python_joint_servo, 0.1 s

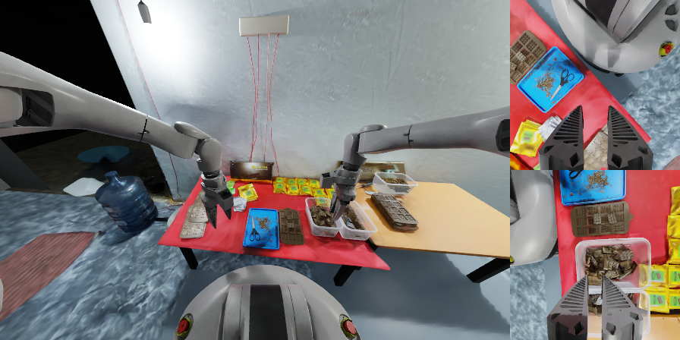R joints 60 -54 -131 -93 31 -36 64, 492 -326 119, -8 2 -100, 99 -13 -9, 33. L joints -72 43 139 -114 -17 7 -58, 442 173 142, 0 0 -100, -65 76 0, 58. Base. Camera 38 25 657, 84 1 -54, 1 -100 -1
right.servo_j([1.044, -0.944, -2.278, -1.627, 0.539, -0.624, 1.115])
right.gripper.move(0.033)
left.servo_j([-1.248, 0.754, 2.428, -1.984, -0.292, 0.116, -1.010])
left.gripper.move(0.058)
base.move(0.000, 0.000, 0.000)

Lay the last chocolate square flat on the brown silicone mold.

right.servo_j([1.064, -0.948, -2.280, -1.633, 0.537, -0.627, 1.125])
right.gripper.move(0.028)
left.gripper.move(0.060)
